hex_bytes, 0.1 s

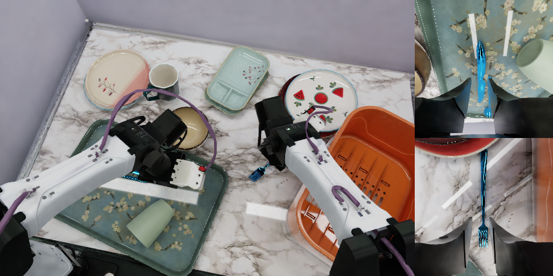R 186 706 223, 35 89 29, 66 -1 -75, 32. L -134 700 170, 19 98 -6, -24 -1 -97, 33. Camera 751, -1 93 36, 100 1 0

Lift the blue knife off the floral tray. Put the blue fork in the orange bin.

8047FD7FE800800800A60800800800800800800A0B
